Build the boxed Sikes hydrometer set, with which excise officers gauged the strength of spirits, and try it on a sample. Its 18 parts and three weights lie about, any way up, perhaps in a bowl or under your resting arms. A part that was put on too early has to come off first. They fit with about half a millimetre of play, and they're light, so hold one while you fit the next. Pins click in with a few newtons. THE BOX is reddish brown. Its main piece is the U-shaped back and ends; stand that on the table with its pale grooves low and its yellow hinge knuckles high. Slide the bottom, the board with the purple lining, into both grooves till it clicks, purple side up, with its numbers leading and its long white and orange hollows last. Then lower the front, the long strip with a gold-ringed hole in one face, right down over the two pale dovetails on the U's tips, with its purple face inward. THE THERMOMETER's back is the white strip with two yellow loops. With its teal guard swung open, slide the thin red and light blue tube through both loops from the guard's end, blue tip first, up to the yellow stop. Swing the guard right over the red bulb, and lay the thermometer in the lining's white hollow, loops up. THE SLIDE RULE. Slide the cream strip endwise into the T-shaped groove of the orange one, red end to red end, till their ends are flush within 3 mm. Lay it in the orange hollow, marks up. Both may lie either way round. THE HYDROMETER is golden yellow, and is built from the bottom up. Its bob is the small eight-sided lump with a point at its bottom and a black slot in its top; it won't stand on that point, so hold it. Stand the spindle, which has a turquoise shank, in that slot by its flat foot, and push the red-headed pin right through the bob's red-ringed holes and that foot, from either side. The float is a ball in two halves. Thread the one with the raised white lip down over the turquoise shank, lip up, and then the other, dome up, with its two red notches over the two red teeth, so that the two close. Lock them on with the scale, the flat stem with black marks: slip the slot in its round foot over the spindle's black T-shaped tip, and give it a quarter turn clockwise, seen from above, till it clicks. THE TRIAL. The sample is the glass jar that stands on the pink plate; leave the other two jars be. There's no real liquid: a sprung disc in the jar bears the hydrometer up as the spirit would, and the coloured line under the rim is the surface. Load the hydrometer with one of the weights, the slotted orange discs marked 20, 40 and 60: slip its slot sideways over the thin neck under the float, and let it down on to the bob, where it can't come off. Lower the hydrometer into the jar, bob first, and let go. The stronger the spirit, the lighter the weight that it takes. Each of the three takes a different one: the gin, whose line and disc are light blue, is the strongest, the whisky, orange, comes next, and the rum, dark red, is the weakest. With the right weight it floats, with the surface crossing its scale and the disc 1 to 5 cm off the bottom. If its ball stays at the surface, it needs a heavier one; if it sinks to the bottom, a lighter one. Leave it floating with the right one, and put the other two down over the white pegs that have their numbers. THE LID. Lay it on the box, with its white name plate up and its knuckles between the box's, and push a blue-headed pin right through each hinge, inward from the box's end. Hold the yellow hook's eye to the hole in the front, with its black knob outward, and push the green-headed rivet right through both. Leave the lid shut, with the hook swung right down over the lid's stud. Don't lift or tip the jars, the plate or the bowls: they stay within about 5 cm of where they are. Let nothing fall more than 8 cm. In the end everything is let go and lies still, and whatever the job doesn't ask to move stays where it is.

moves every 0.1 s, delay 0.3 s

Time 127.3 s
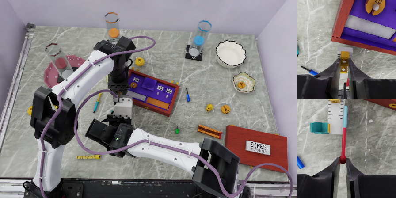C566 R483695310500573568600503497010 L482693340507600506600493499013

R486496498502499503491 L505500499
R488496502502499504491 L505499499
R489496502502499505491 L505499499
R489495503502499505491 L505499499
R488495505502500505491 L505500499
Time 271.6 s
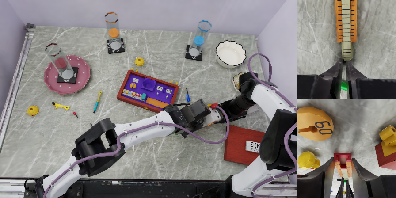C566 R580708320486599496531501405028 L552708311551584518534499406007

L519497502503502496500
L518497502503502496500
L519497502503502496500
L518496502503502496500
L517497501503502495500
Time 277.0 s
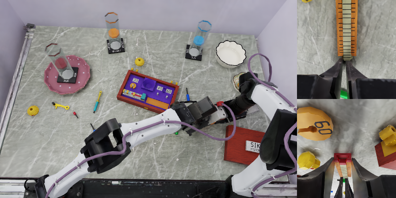C566 R580708320487599496531500405028 L556708313550585518534500406007

R492498498 L512490498503503495500
R492498498 L512490498503502495500
R492498498 L512491498502502495500
R492498498 L512490498502502495500
R492498498 L512490498503502495500
R492498498 L512490498503503495500
R492498498 L512490498503503495500
R492498498 L512490498502502495500
R492498498 L512490498502502495500
R492498498 L512490498502502495500
R491497498 L512490498503503495500
R491495497500499502490 L512490498503503495500
R490494497 L512490498503502495500
R490492497 L512490498502502495500
R490493497 L512490498502502495500
R490493497 L512490498502502495500
R490493497 L512490498503503495500
R490493497 L512490498503503495500
R490493498 L512490498502502495500
R491493499 L512490498502502495500
R495493502 L512490498502502495500
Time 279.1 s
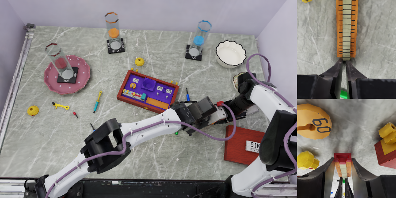C566 R579708320488599496531500405027 L556708313550585518534500406007

R496493502 L512490498503503494500
R496493503502499502490 L512490499503503494500
R496494503502499502490 L512490499503502494500
R496496503502500502490 L512490498502502494500
R496496503502500502490 L512490498502502494500
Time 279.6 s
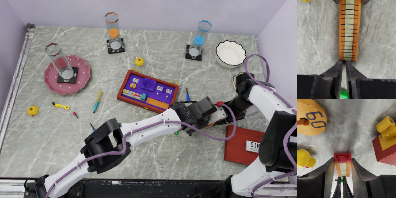C566 R579708319489599494531498405027 L556708313550585518534500406007

R496496503502500502490 L512490499503503494500
R496497503 L512490499503503494500
R496498503 L512491499503502495500
R496499502 L512490498502502494500
R496499502 L512490499502502494500
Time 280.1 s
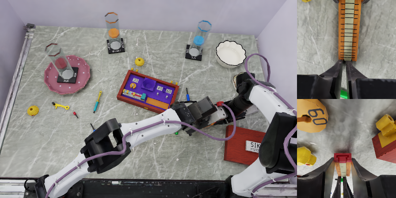C566 R579707319489599495531499405027 L556708313550585518534500406007

R496499502 L512490498503502494500
R499500503 L511491498502502495500
R502501503500500503490 L509491498502502496500
R506502503500500504490 L505492500502501497500
R509504504500500504490 L501493502501500498500
R510505504500500504490 L497491502501500499500
R512506505 L493490501500499500500
R512507505 L488479498
R512508504 L484468494
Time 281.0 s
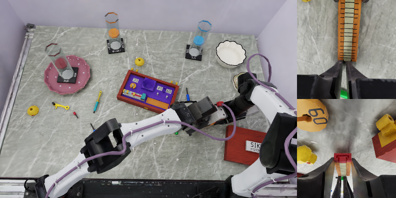C566 R579706319485599496531501405028 L556708313550585518534500406007

R514508505499500497514 L475459494501500499540
R518509507500500495513 L471449496502500497540
R521511509500500493512 L468442503503500494540
R523512510501500491500 L471437510505500490515
R521511509501500491500 L476435514507501487511
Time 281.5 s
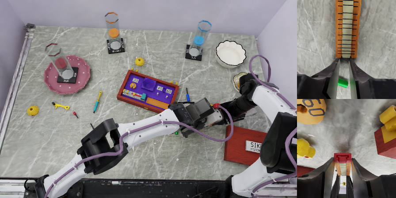C566 R576705318477597495531502405039 L547708309541590514534499406045

R519509506502500491500 L484441513507503486500
R514505506503500490500 L491448510507504487500
R508503505504500489500 L496454507507505488500
R503501503503500490500 L497458506507505488500
R501499501503500491500 L500459506507504488500
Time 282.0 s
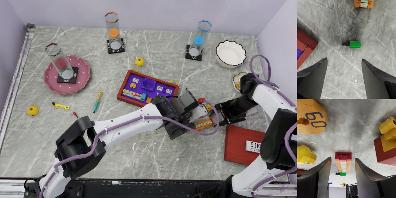C566 R579707319480598494531501405040 L532698311540591515538498407059

R497496498505501486500 L502458508507504488500
R495494497507501481500 L505458509507504487500
R496494495507502482500 L506460509507504488500
R497496496508503480500 L507463508507503488500
R501500496509505478500 L510463508507503488500
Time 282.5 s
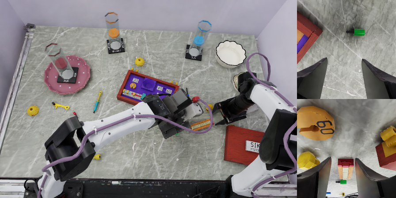C566 R579708320492600497534500406040 L528696311540591514537499407059

R501502495508505478500 L511464507507503488500
R500500497508504480500 L512464507507503488500
R504499500508505484500 L512464507507503488500
R507500500507506486500 L512465508507503488500
R507500498505505490500 L511472508506502490500
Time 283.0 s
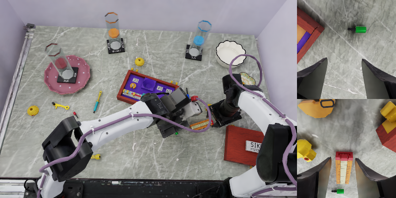C566 R575707319513599504536499407040 L527695311540591514536498407059

R506499498504504493500 L508483506504501493500
R506499498503503495500 L505495503502501497500
R505499497503503495500 L502503501
R505499496503503496500 L500505500
R503499497502502497500 L499505499
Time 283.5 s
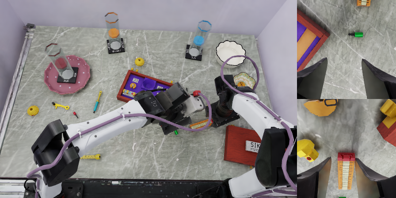C566 R576707319521597507534499406040 L530685313550585518534500406059

R502499499 L499505499
L499505499
L499504500
L499504500
L499504499
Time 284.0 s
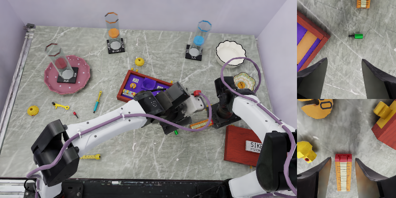C566 R577706319525596509532500405040 L530685313551584518533500406059

L499504500
L499504500
L499504500
L500504499
L500503500
L500501500
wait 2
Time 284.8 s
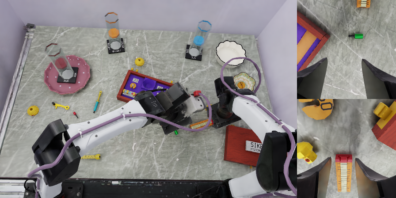C566 R577707319525596509532500405040 L530686313550585518533500406059

hold
R496501498
R493501497
R490502496
R490502496
R491502496
R493501497
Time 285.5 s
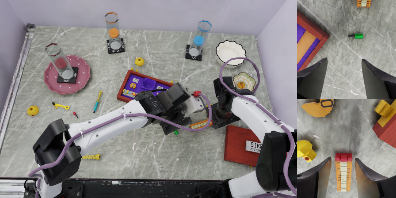C566 R576707318525596509533500406040 L530687313550585517533500406059

R493501497
R493501497501503499500
R495501497
R497500498
hold
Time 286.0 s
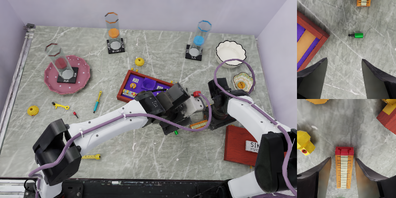C566 R572708317525596509534500406040 L530687312549585517533500406059

R503498501
R503498501
R503498501
R502498501
R502498500
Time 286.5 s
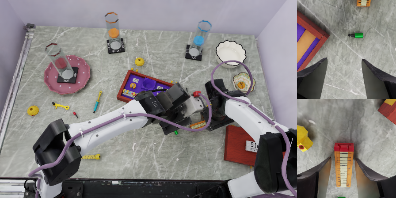C566 R571708317525596509533500406040 L530687313550585517533500406059

R501498500
hold
hold
hold
hold
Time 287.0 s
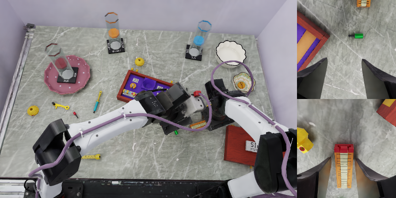C566 R572708317526596509531500405040 L530686313550585517533500406059

R500500501500499501474
R500500500500499501474
R500500500500500501481
R500500500499499501487
R500501500499499500487
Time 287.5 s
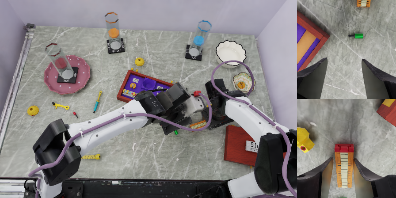C566 R572707317526596509531501405028 L530686313550585517533500406059

R499501500499499500487
R499500500
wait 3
R500491501 L498502499502496498516
R501482501500501501490 L496504499504491496515
R496463502500496501490 L489509502509479491511
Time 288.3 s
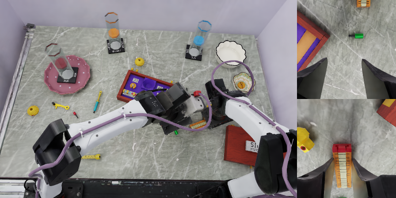C566 R572707317526596510532501405028 L530686313550585517533500406059

R490448503501491501490 L481509506514468486500
R476452507500474501490 L480504511521457480500
R464466507498459500490 L484498517528450474500
R453485506495445499490 L487496522530447471500
R449496508493439498490 L486496525530446471500
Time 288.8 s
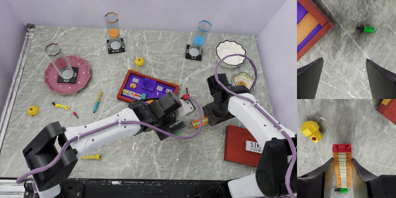C566 R570696320526596514538503407028 L521696312545583534554505416074

R449500513493436498490 L489491525526455474500
R447500517495434499490 L491486522522463477500
R446498520497433500490 L492489517516473482500
R444496522498432502490 L490497511511480488500
R442496523499432502490 L490502505507486493500
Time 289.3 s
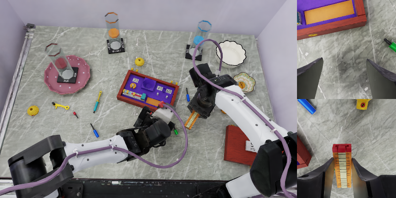C566 R553692324516597521589496454028 L516698316533557576590507456074

R441497523499431502490 L492504502505491496500
R441498521499431502490 L493505499503495498500
R442499518498430502490 L494506498502497499500
R445499515497431501490 L493507497501497500500
R447499512496433501490 L493507497
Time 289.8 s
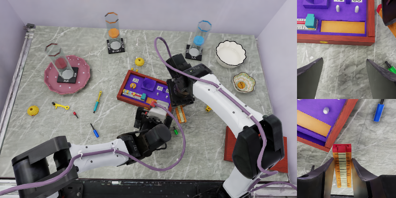C566 R534691332497597523595495532028 L515695320526547584596500471074

R456506508496442501490 L494506497
R463514503495452501490 L497504498
R478524497495468501490
R486529496496480501490
R490525497497489502490
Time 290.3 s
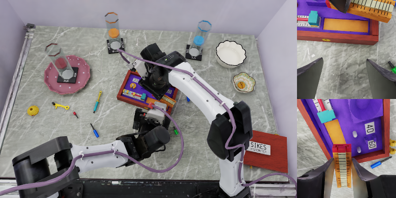C566 R516691340484598514549495587027 L513697319524546585596500473074

R490522497498494503490
R489518499499496504490
R489515498499497504490
R489511498498498504490
R488509498498498504490
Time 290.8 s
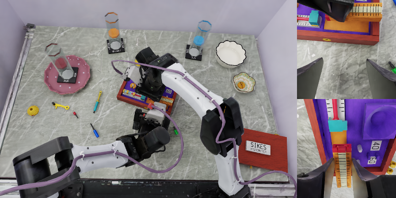C566 R516697340485598509535497594027 L513697319524546586596500473074

R489508498498498504490
R489508498498498504490
R490507498499499504490
R492505498499499503490
R496503498
